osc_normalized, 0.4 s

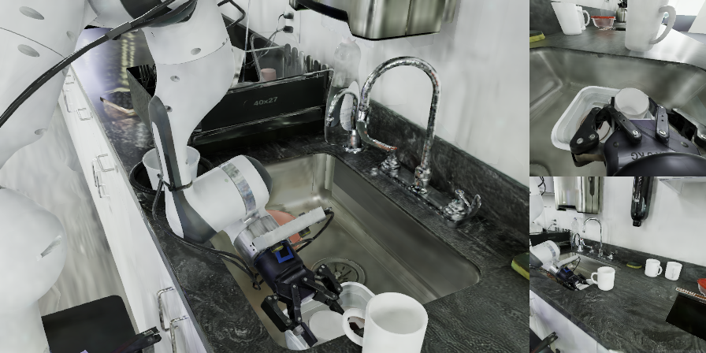R 460 -8 78, 21 -88 -44, -97 -23 0, 70. Camera 86 -514 727, 39 77 -50, 89 -45 0

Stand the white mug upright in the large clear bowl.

[-0.017, 0.018, 0.043, 0.011, 0.008, 0.014, -0.86]
